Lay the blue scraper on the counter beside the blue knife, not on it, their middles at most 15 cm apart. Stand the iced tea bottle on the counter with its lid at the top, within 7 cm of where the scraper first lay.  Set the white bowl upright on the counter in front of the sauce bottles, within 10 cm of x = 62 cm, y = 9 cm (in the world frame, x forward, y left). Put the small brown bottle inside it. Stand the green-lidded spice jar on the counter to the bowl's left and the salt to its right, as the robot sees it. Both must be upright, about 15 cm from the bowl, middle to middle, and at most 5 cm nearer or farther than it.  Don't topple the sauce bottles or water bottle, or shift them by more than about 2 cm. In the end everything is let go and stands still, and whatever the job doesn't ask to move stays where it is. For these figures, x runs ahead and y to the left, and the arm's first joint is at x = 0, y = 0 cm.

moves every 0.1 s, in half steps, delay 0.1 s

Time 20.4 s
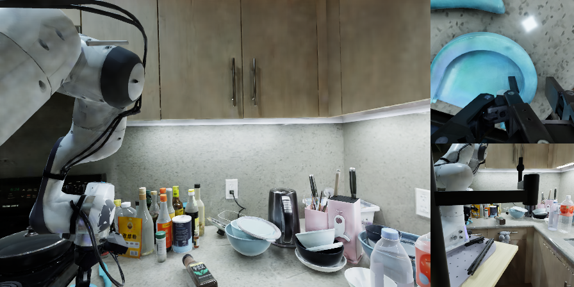C500 R396615402485598487555497416034e440462344

R502496497
R504496495
R504496495
R502496497
R502496497
R502496497
R501496498
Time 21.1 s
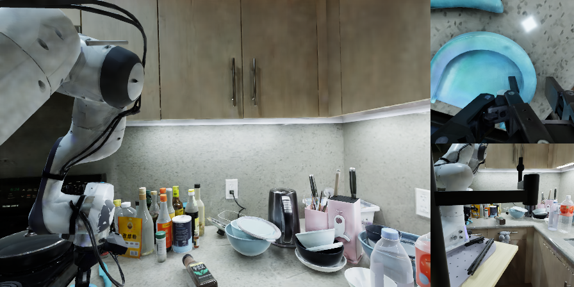C500 R396615402485598487555497416034e440462344

hold
hold
hold
hold
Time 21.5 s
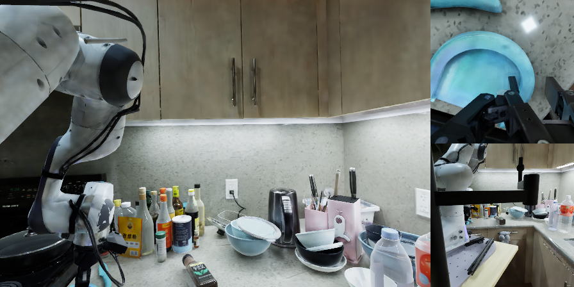C500 R397614402486598487555497416034e440461343

hold
R505476504
R507452508
R526424513498508496500
R543404514493516492500
R561414513491528485500
R571432513491538480500
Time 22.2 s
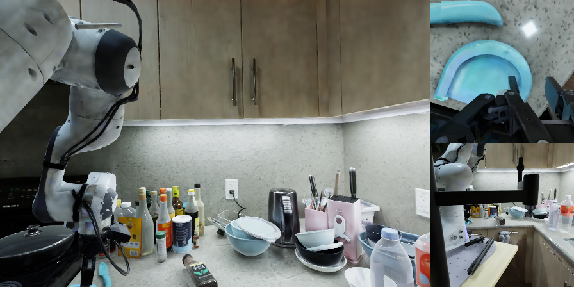C500 R401606405489599489551496414034e440457339

R576452514489544476500
R577466515489546476500
R576472520487546474500
R577476525488546473500
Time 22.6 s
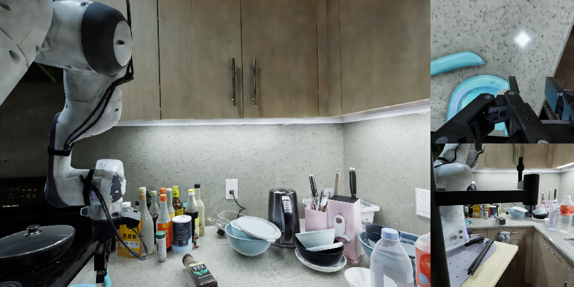C500 R412598407497599488533489406034e439452335

R577478528488546473540
R578480531488546473540
R578482531488544473540
R578484531487544472540
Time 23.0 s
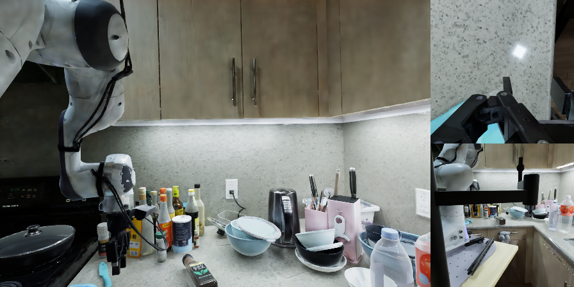C500 R426594411508598483504483402050e437451334

R578490531487544472534
R575498534487546472525
R577506535488546473516
R575510537488546473507
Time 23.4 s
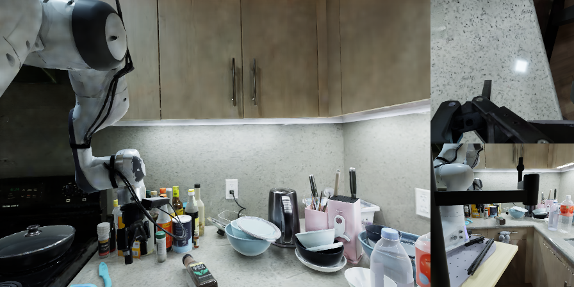C500 R439589414517596477479480404085e436452336

R577514538487546472500
R577514538486546473500
R577516538486546473500
R576518540486546473500
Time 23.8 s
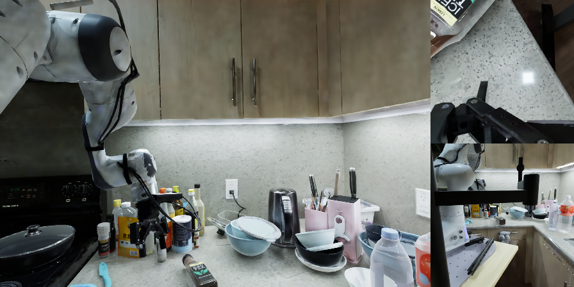C500 R451588417524592468454482413088e436457340

R577520538486546473500
R576522540487546472500
R576524540486546473500
R570526537487542474500
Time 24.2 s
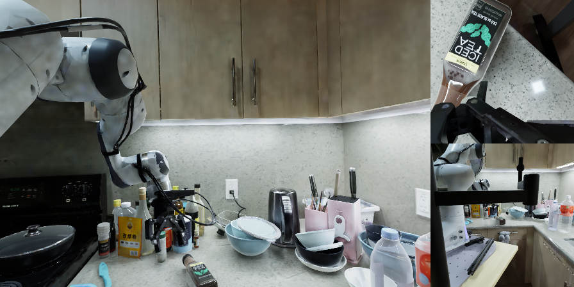C500 R464586421528587459432488428088e437465346

R548530533488532483500
R539530528488528486500
R530530524489526488500
R525528523490524490500
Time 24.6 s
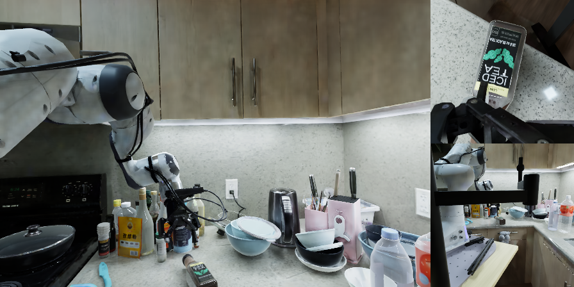C500 R474587424530582451420494440088e438474352

R519528521491522493500
R510528516492518497500
R504528514493516499500
R501528511493514499500
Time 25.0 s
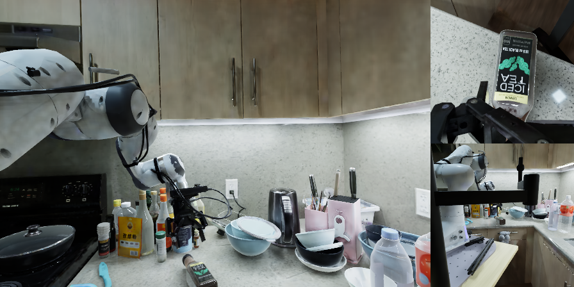C500 R479587426531579447414499448088e439481355

R501528508493514499500
R502528507493514499500
R502530507493514499500
R496530505493512502500
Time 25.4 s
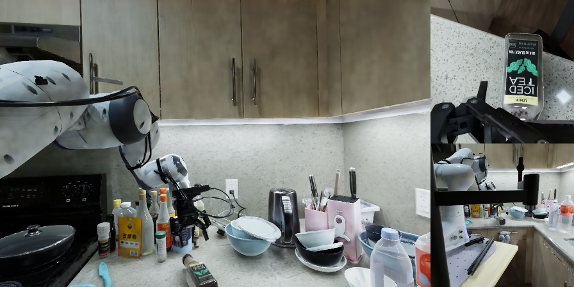C500 R482586427531577445412502453088e440486357

R492530504493508505500
R486530502495506506500
R484528500494504508500
R484526498495504509500
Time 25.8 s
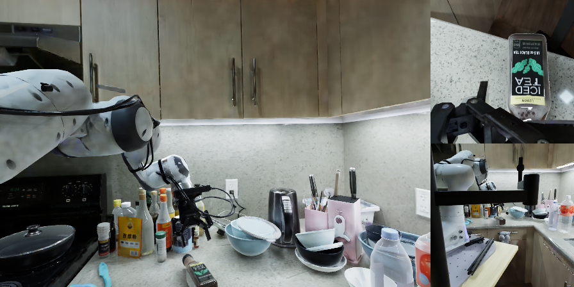C500 R483587428532577444411504455088e440490358

R482526496495504509500
R487524500497502508500
R495516503
R499506507
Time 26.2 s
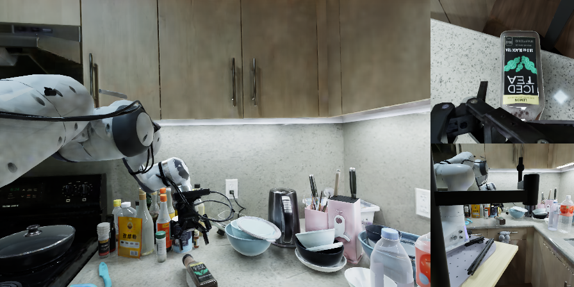C500 R481589427529576442410501457088e440492359

R502496507
R503492505
R502494501
hold
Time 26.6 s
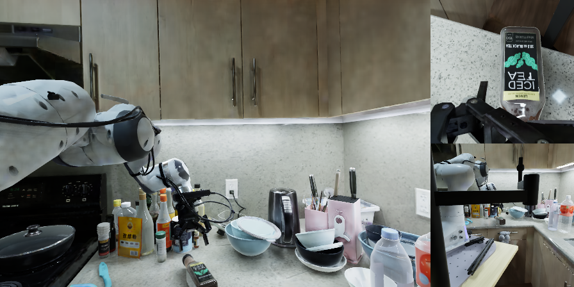C500 R481590428528576442410500457088e441495359

hold
hold
hold
hold
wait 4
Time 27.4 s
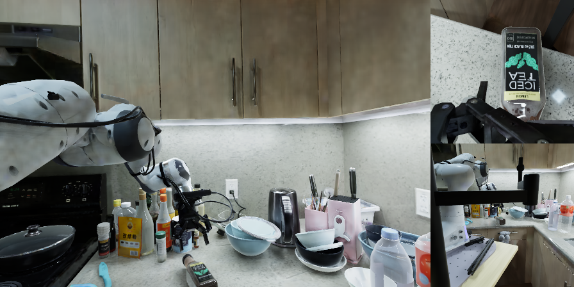C500 R481590428528576442410499456088e441494359

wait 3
R499496502
R502522497
R508546493501502498500
R510570487
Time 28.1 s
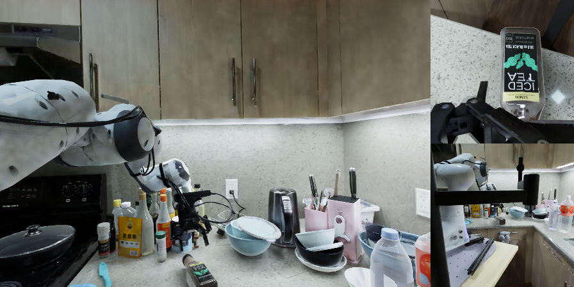C500 R481591428528576442410499456088e441495359

R514586486
R512590484
R511588486
R508572486502504497500
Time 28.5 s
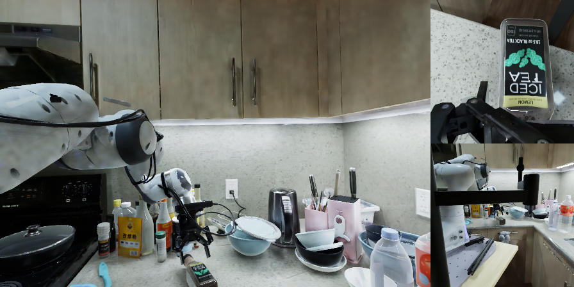C500 R483601425527576441410498456088e442497359

R504554488502504497500
R504534495502504497500
R503520500502504497500
R503514505504504495500
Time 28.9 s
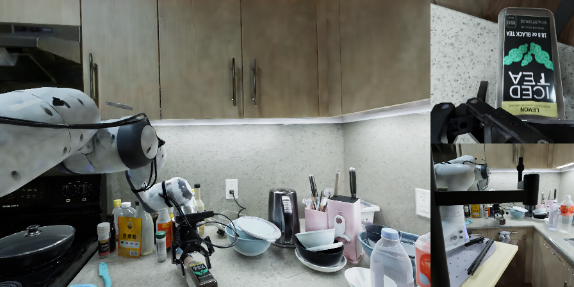C500 R483608422527576441410497456088e442498360

R502512507504504495500
R503512505504504495500
R502512504502504497500
R502510504502504497460
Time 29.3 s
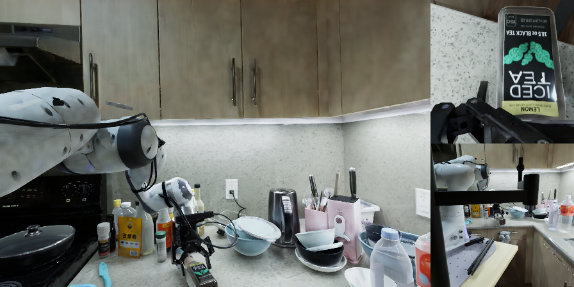C500 R483608422527576441410498457088e442499360

R502510504501502498460
R502506504501500498460
R502504504500500500460
R502502504500500500460
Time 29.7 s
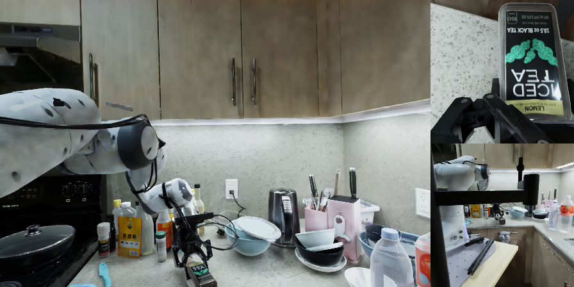C500 R483610422527577442409499458065e442499360

R502502501500500500460
R502502501500500500460
R502502501500500500460
hold
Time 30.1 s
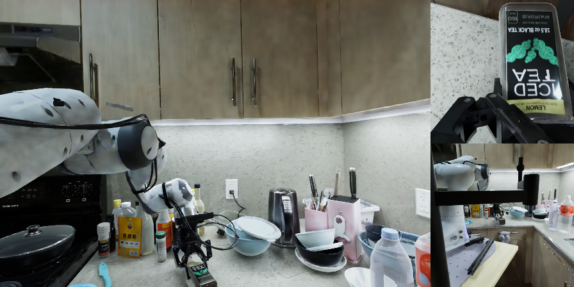C500 R483609422527577442409499458063e443499360

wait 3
R517482498
R529460495
R554426489
R574392484
R575374483
R569364481496494499490
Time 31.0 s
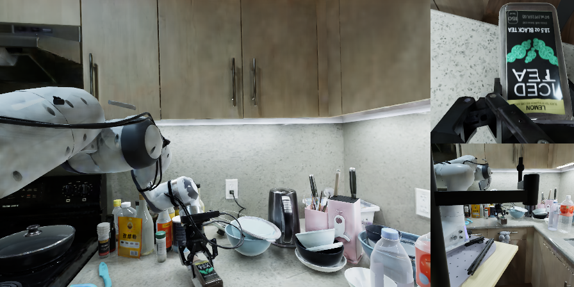C500 R488608422525577442408500460063e445498359

R543386478494494498490
R520412475493494499490
R504436475491492498490
R500448472490492500490
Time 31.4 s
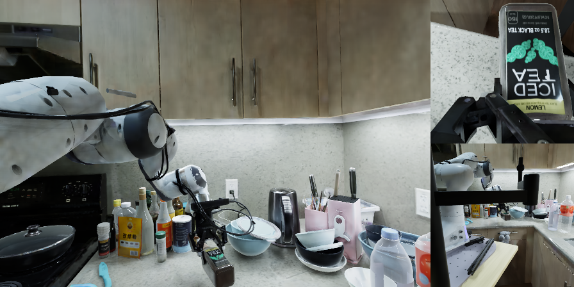C500 R497597423525579444408501461063e448493357

R500450472490492500490
R500448474491492498490
R499448479493494499490
R499456482496496499490
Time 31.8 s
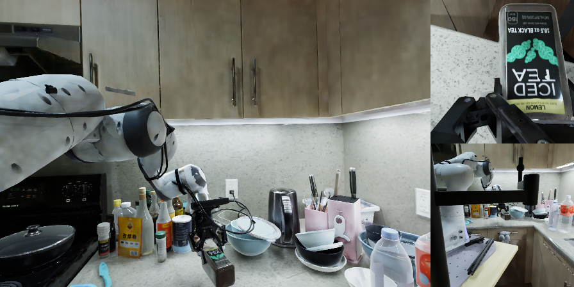C500 R497596422526578442409500459062e448492357

R498468486
R502484488
R502498494
R501508498
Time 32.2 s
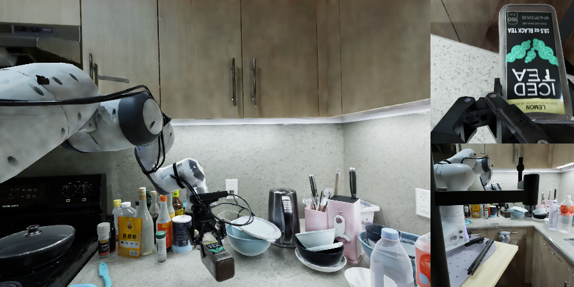C500 R497590419527577441409499458062e447487356

R502510504
R502510507
R503506510
R504506511
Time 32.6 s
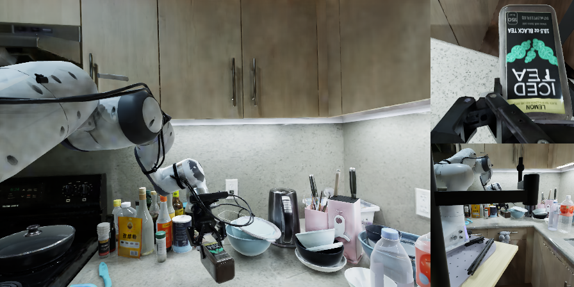C500 R496590418526576441409499458062e447486356

R504506511
R503506510
R501506508
R502506507
R501504506
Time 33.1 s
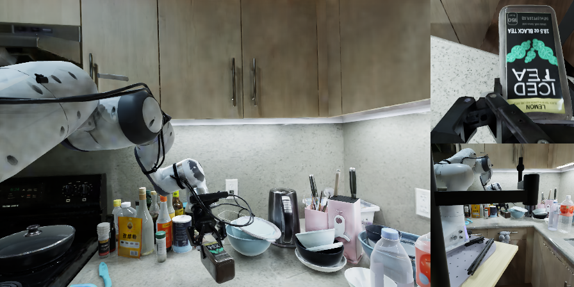C500 R497590419527577441409499458062e447486356

R502504504
R502502504
hold
hold
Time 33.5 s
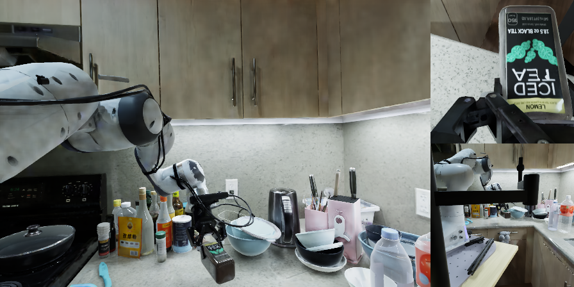C500 R497591419527577442409499457062e447487356

hold
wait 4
R508498499508506499490
R517496501517512498490
R530494504531518496490
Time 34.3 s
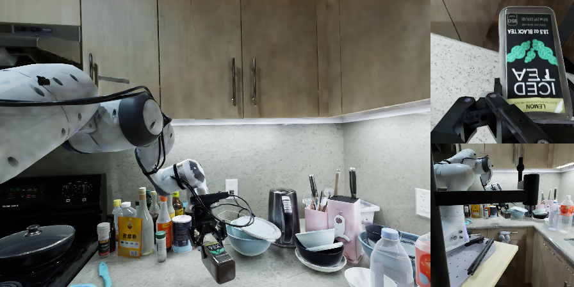C500 R498591420527577443409501458062e447487356

R536490500541524497490
R536484493548528497490
R528480487550532499490
R524478483551532500490
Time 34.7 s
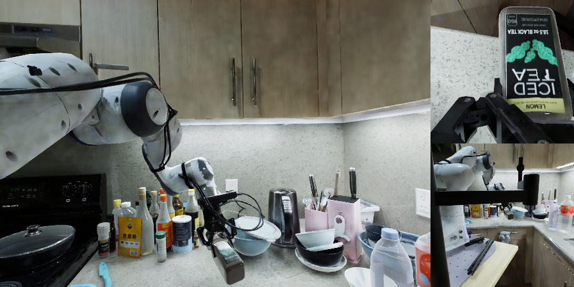C500 R507592424527585455406512467062e451482353

R519478479553532501490
R519478479553532501490
R520478478553532501490
R524476476553532501490
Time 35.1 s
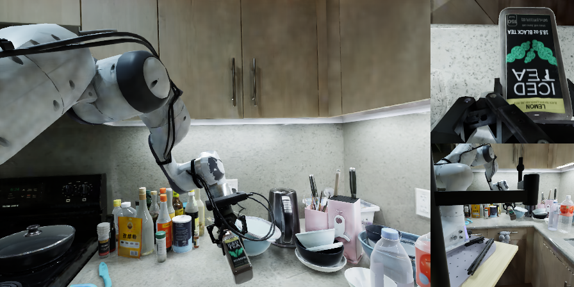C500 R515591425524594474404521484062e454472347

R526476477553532501490
R531474476553534501490
R534474476554534499490
R539472477554534499490
